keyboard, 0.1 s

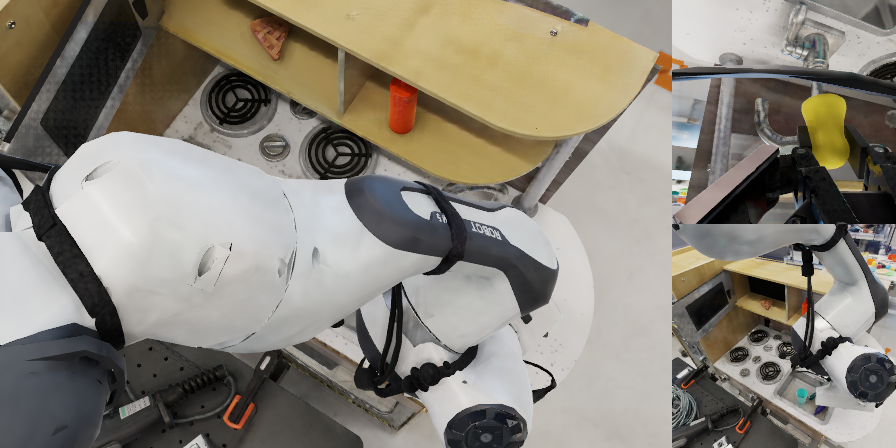R 158 846 266, 10 74 66, -99 0 14, 30. Camera 1078, 0 94 35, 100 0 0

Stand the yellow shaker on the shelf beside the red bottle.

> a10 r12 w8 e2 x30
